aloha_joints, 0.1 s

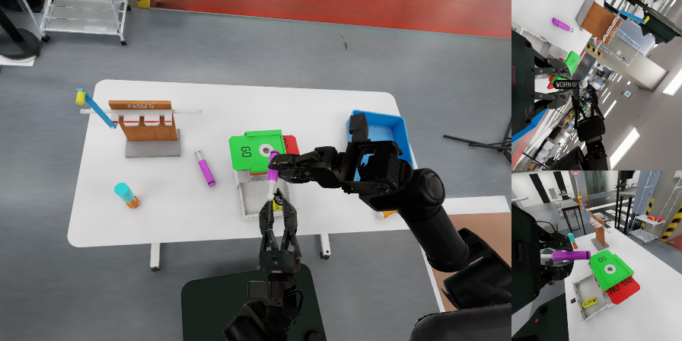R joints -16 -28 25 -122 -134 18 -73, 416 5 256, 34 61 -71, -36 -62 -70, 24. L joints 10 23 -61 -100 18 -46 44, 344 5 234, 99 -13 9, -16 -82 55, 25. Camera 176 188 850, 37 -21 -91, -16 -97 16
[0.171, 0.403, -1.058, -1.754, 0.307, -0.797, 0.767, 0.27, -0.288, -0.491, 0.433, -2.132, -2.343, 0.322, -1.276, 0.25]

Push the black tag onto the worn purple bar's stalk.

[0.171, 0.445, -1.049, -1.827, 0.318, -0.758, 0.777, 0.00, -0.288, -0.491, 0.433, -2.132, -2.343, 0.321, -1.276, 0.00]
